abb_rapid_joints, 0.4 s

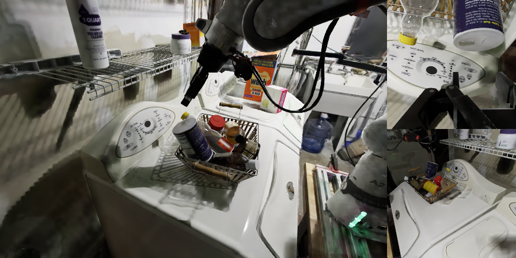R joints -45 -21 57 -128 26 141 -19, 576 160 258, 44 10 -89, -29 96 -4, 52. Camera 345 629 467, 34 -79 -51, -90 -43 6
MoveAbsJ [-44.6,-21.2,56.6,-127.6,25.6,141.3,-19.2], vmax, fine, tool0;
g_MoveTo 52.2;

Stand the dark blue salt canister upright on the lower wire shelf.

MoveAbsJ [-40.7,-22.2,53.5,-131.4,29.3,138.8,-23.5], vmax, fine, tool0;
g_MoveTo 89.0;
